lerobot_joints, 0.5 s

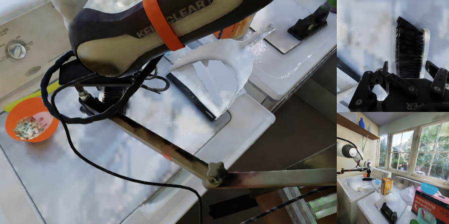R joints 52 45 5 -79 -5 122 75, 605 -408 48, -1 1 -100, 96 -29 -2, 84. Camera 566 -62 533, -13 -44 -89, -96 28 0
{"j1.pos": 52.1, "j2.pos": 44.7, "j3.pos": 5.2, "j4.pos": -78.7, "j5.pos": -5.1, "j6.pos": 122.4, "j7.pos": 75.1, "grip.pos": 99}

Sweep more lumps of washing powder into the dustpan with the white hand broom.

{"j1.pos": 52.3, "j2.pos": 47.5, "j3.pos": 4.9, "j4.pos": -76.7, "j5.pos": -5.2, "j6.pos": 124.3, "j7.pos": 75.6, "grip.pos": 100}
